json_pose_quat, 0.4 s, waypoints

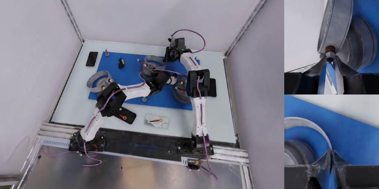R 602 -155 60, 58 44 -69, 29 -90 -33, 5. L 465 -76 108, 91 -11 -39, -41 -9 -91, 15. Camera -149 -25 937, 47 3 -88, 3 -100 -1
{"right": {"position": [0.602, -0.155, 0.060], "rotation": [0.210, -0.915, -0.084, -0.335], "gripper": 0.005}, "left": {"position": [0.465, -0.076, 0.108], "rotation": [0.334, -0.597, 0.584, -0.437], "gripper": 0.015}}

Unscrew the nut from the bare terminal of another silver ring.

{"right": {"position": [0.600, -0.153, 0.061], "gripper": 0.000}, "left": {"position": [0.465, -0.074, 0.111], "rotation": [0.190, -0.737, 0.399, -0.512], "gripper": 0.000}}
